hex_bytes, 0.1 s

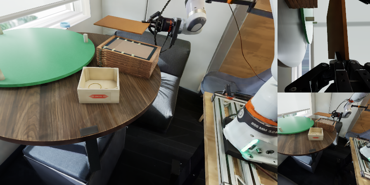R 59 263 904, -98 -2 -19, 2 -100 1, 7. Camera 391, 8 65 76, 99 -12 0

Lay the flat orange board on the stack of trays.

8E07FC7E97F580C800FF6
